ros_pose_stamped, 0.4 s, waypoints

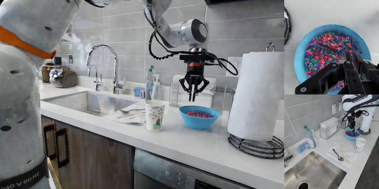R 624 -21 125, -29 -18 -94, -45 89 -3, 11. Camera 6 -419 294, 62 75 -22, 77 -63 3
pose: {position: {x: 0.6242, y: -0.0215, z: 0.1251}, orientation: {x: 0.227, y: -0.958, z: 0.056, w: 0.165}}
gripper: {position: 0.0107}

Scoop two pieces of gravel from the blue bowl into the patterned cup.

pose: {position: {x: 0.6474, y: -0.0491, z: 0.1007}, orientation: {x: 0.254, y: -0.938, z: 0.062, w: 0.227}}
gripper: {position: 0.0098}
